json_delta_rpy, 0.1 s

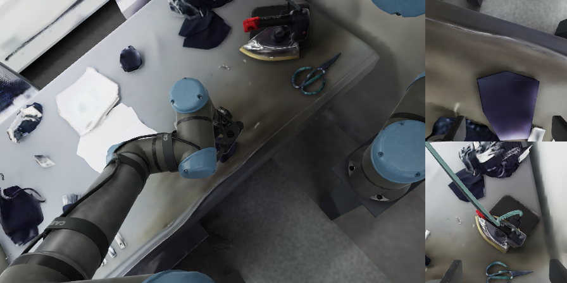R 374 -373 428, 48 -2 -88, -2 -100 2, 88. L 330 -30 45, 0 0 -100, -35 94 0, 87. Camera -1 -1 864, 39 -2 -92, -56 -80 -22

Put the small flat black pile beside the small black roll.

{"left": {"position": {"x": 0.0, "y": -0.1, "z": -0.3}, "grip": 1.00}}
